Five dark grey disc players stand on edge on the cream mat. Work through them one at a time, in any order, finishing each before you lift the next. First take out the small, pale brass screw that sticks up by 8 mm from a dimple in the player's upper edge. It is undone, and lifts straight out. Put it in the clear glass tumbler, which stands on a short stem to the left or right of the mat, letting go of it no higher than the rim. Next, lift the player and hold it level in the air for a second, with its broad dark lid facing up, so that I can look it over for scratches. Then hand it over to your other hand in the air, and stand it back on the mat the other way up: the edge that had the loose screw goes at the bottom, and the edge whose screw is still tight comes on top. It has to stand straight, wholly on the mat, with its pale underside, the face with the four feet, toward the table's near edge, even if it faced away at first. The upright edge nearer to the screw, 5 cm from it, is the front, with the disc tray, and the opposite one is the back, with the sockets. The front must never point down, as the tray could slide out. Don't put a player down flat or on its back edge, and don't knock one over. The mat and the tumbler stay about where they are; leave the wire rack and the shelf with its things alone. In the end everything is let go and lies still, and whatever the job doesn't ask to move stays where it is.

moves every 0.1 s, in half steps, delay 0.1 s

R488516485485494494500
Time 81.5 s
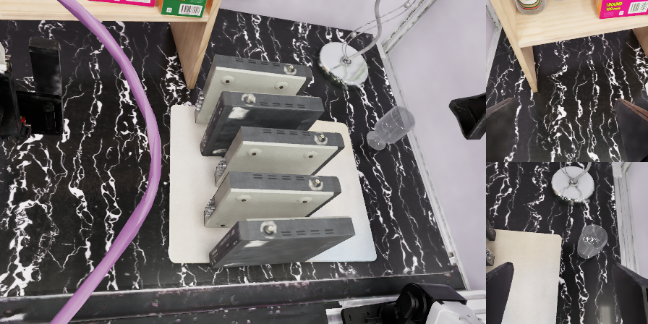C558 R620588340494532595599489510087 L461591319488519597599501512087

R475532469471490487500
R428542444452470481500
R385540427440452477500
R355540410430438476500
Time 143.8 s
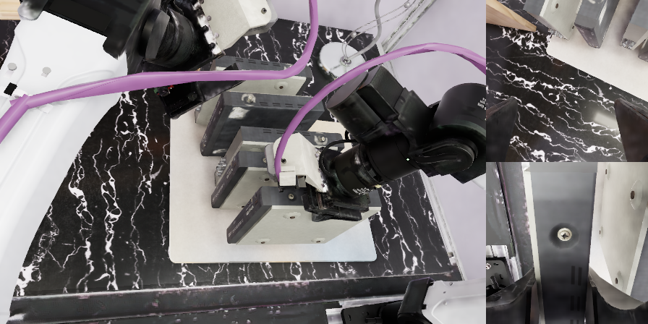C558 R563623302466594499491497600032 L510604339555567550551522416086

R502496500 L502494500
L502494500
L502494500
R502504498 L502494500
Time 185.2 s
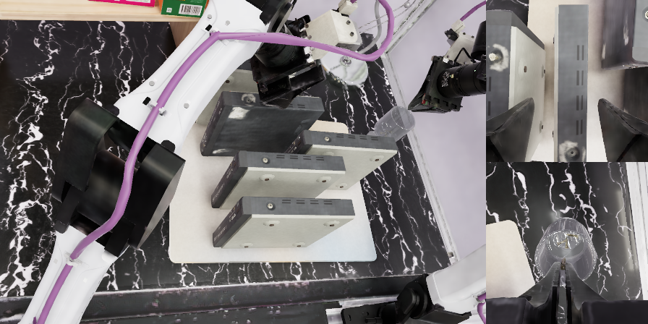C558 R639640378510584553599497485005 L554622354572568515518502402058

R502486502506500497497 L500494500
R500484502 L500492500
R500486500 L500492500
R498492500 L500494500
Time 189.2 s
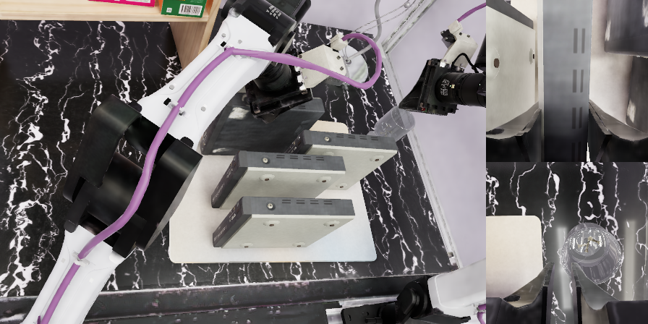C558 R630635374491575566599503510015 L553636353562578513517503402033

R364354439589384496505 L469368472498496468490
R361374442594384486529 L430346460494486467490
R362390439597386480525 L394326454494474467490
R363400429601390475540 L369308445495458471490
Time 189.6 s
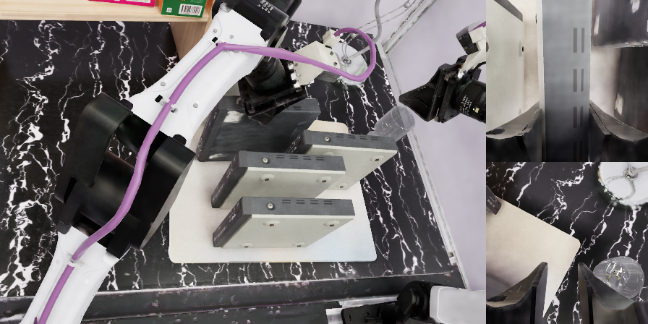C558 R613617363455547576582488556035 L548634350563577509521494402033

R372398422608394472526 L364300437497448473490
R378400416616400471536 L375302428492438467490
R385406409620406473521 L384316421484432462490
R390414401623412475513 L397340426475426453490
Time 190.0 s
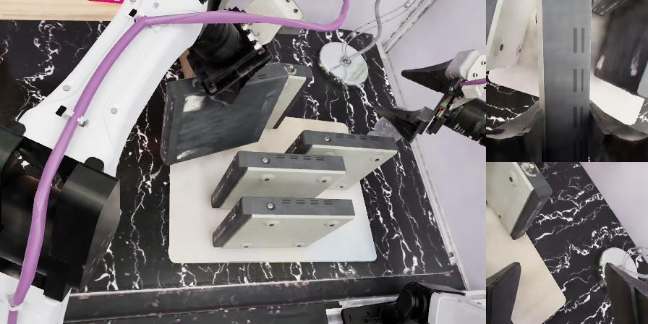C558 R595607353425523562544447572080 L526615343563575522546487412033

R397418398625416478500 L411356434468424444490
R403422395627424482500 L430366444467426434490
R409426393626428486500 L447364450470430424490
R426444403608442492500 L467364450475438417490
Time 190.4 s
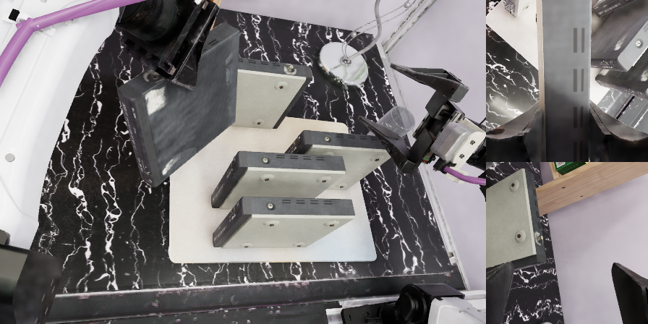C558 R580598340407504535512410541087 L509603336561571536574465442033

R441454417587452495500 L481360452480446411490
R464470444557468498500 L501356452486458406490
R480480464534480500500 L517354454491470400490
R492490479516490500500 L536364452493482399490
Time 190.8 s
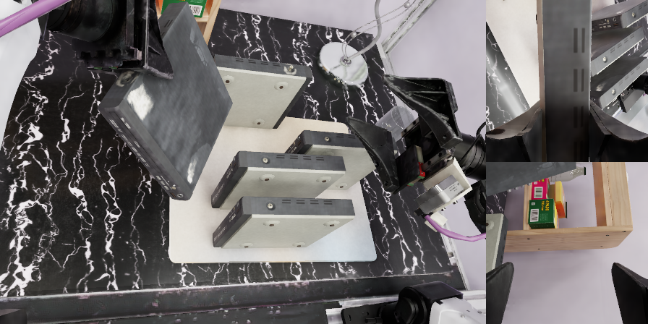C558 R571593330401497514504400504087 L501597331565560547574436479033

R496498485506494501500 L546370447497492399490
R497500488 L559380442502506406490
R497502490 L567386439508514412490
R499500490 L567390439513522423490
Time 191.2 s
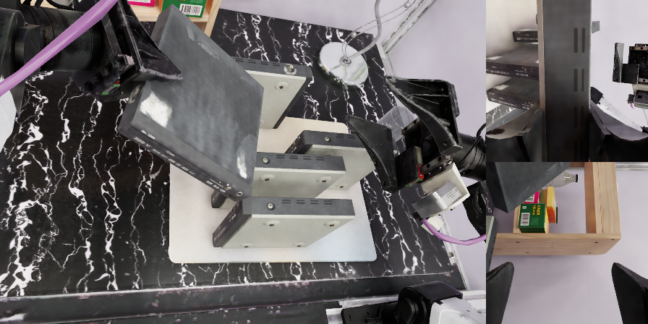C558 R570592329401496511504400498087 L506595327576539552546411500033

R499500490 L565394439516524429490
R499502492 L563402441517526437490
R500504496 L557412440516526443490
R500508500494500499500 L548424445515524453490
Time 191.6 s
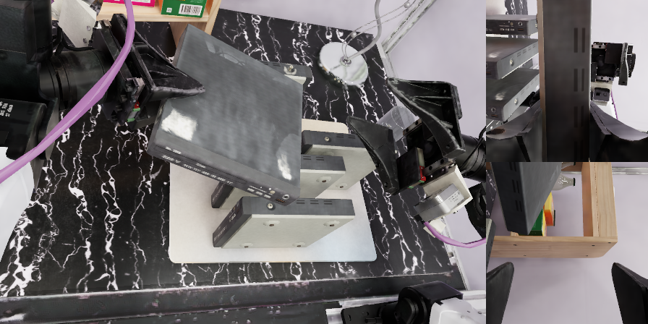C558 R570591328401496510504400496087 L514596323584519551518402506033

R500508502494500499500 L540432450514520461490
R500506502 L529438459515516473490
R500504502 L520444466516514482490
R500504502 L509438471520512486490
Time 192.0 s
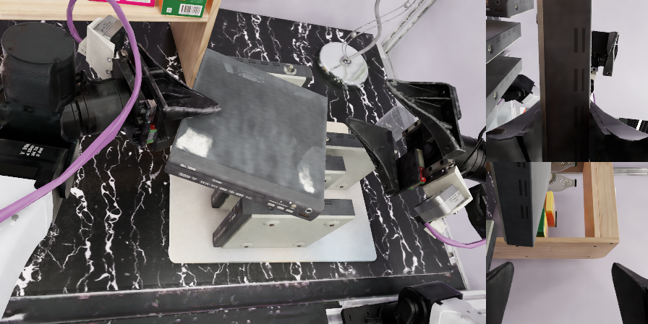C558 R570591328401496510504400498087 L520599320589509546504401512033

L505438476519510488490
L502438478519508490490
L502438478519508492490
L502440480519506492490
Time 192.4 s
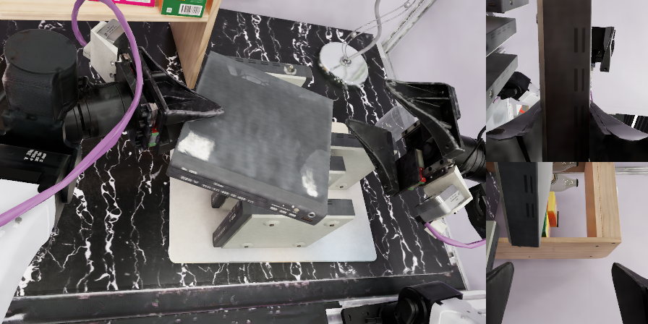C558 R570592328401496510504400499087 L520598319589507544502401511033

L502442480519506492490
L502444482519506494490
L502450484517504496490
L501462490514502498490
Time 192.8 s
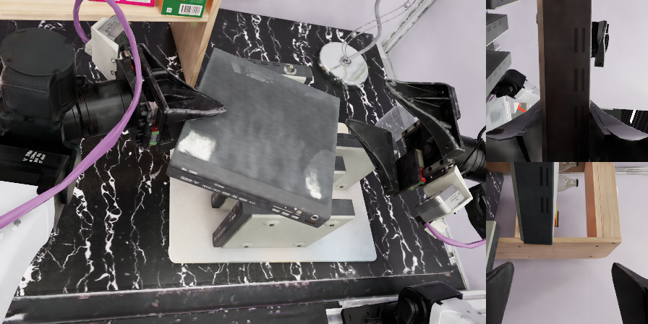C558 R570592328401496510504400499087 L521595317591504542500400508033

L500472498510500499490
L499484506
L499490510
L499494512
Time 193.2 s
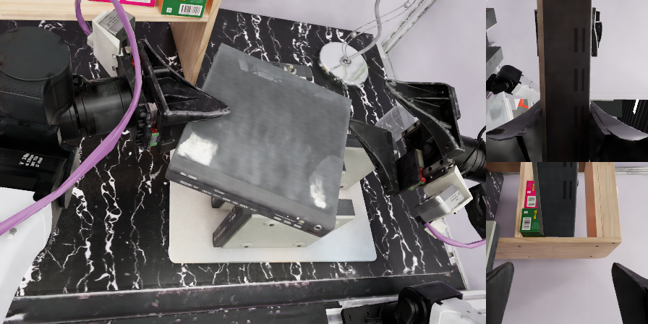C558 R570592328401496510504400499087 L521591315592500540499400503033

L499498510
L499504508
L499508508
L499508508
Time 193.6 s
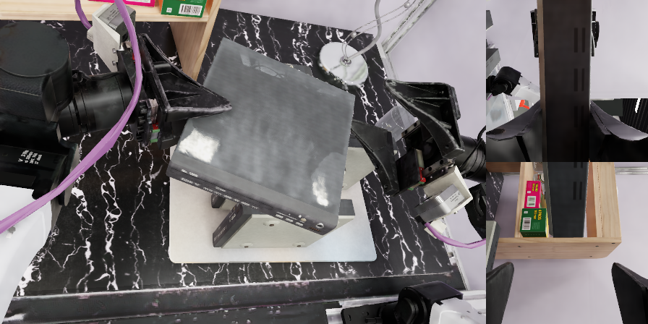C558 R570592328401496510504400499087 L521590316592500540499400502033

L499508508
L499508506
L500508504
L500508504
L500506502
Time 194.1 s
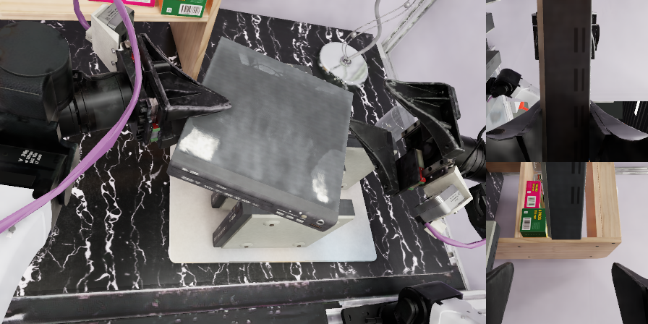C558 R570592328401496510504400499087 L521590316591500541499400502033

hold
hold
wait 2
R481494486504488500500
R463488472506478501500
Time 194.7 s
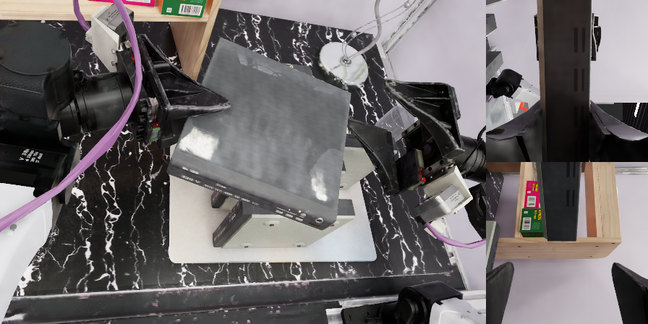C558 R570592327401496509504400499087 L521591317591501542499400503033

R432486444506460501493
R412484426508450501493
R409480414510446503479
R415474410511448505484
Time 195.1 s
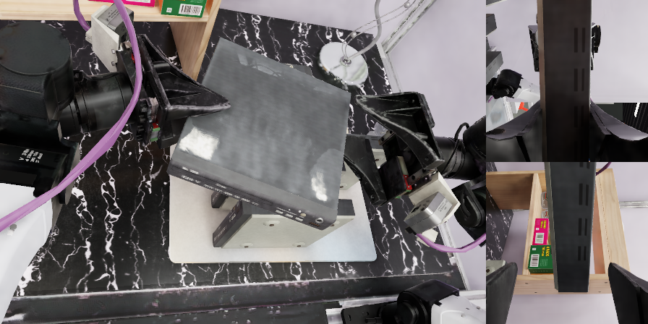C558 R559595319401497489502400503078 L521591317591501542499400503033

R440474427511460505489
R456468443511468507500
R477468469511482507460
R490468485511490507460
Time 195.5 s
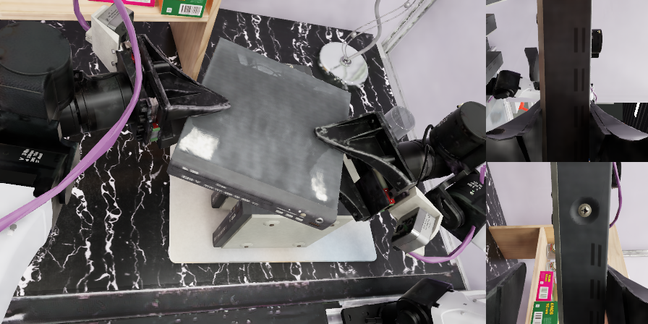C558 R548595308405497469502400504059 L521591317591501542500400503033

R499474494508496505460
R499492494502496500469 L500496500
R501480494508496505469 L500504500496500500490
R501466492515496508469 L500510500
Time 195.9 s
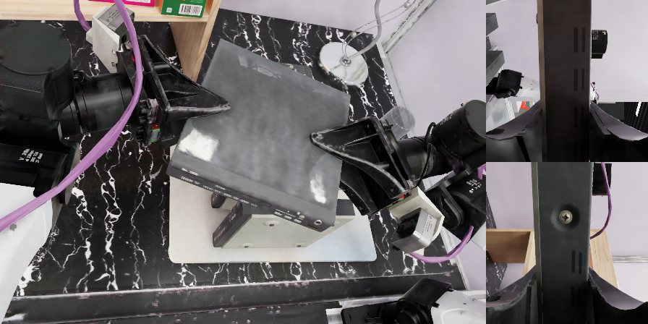C558 R547593307406496467504400500032 L521591317591501541500400503033

R503452490523496513490 L500520502492500501490
R503436488532496518490 L500530502490500501490
R506430487534496520490 L500534502488500503540
R506422485538496522490 L500540502486500502540
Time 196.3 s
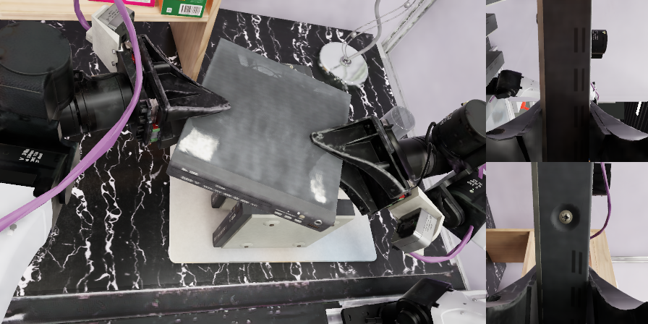C558 R547593307406496467504400499032 L521591317591501541500400502033

R513430493534500520490 L489536511486494502540
R520428502536506520490 L478530520490488503519
R535420530536522518490 L440524538492474503515
R550414554536538516490 L405518556494460501509
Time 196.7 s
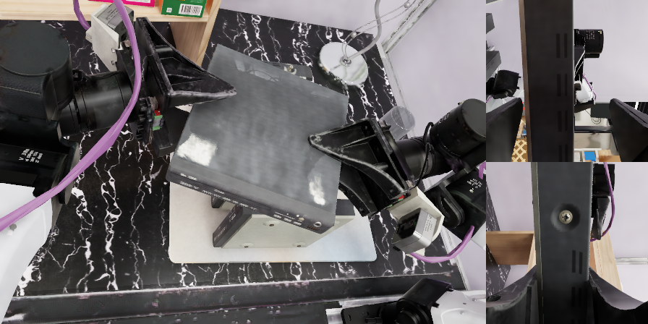C558 R548594307406497467502400502032 L520590317591500542499400503082

R555400566535550510490 L402510554498460502500
R551386566536554506490 L421506542500468502500
R542372553532552498490 L457510521498482502500
R538370542527548493490 L476518513496490502500
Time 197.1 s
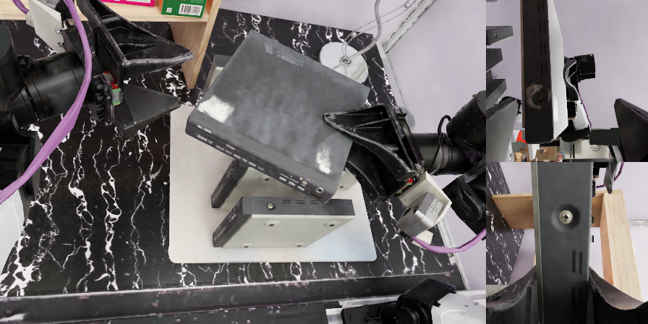C558 R554593317401503488496400507032 L507588324582498557497400500086

R536382542512550483490 L487526509492494503500
R536394542499552476490 L489530509492494503500
R538398542485556472490 L489532509490494503500
R538404540473558469490 L489532509490494503500
